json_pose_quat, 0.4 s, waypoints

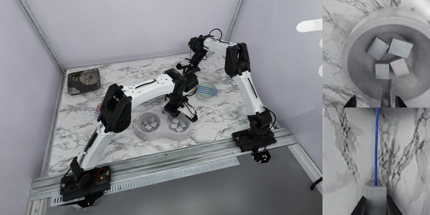R 486 -220 26, -3 48 -88, 98 17 6, 23. L 176 -53 89, 4 -12 -99, -56 82 -12, 46. Camera -263 151 768, 58 -16 -80, -27 -96 0
{"right": {"position": [0.486, -0.220, 0.026], "rotation": [0.170, -0.618, -0.747, -0.179], "gripper": 0.023}, "left": {"position": [0.176, -0.053, 0.089], "rotation": [0.000, 0.295, -0.953, 0.064], "gripper": 0.046}}

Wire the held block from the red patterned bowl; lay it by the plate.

{"right": {"position": [0.478, -0.221, 0.022], "rotation": [0.188, -0.618, -0.745, -0.168], "gripper": 0.009}, "left": {"position": [0.181, -0.048, 0.076], "rotation": [-0.019, 0.308, -0.950, 0.037]}}
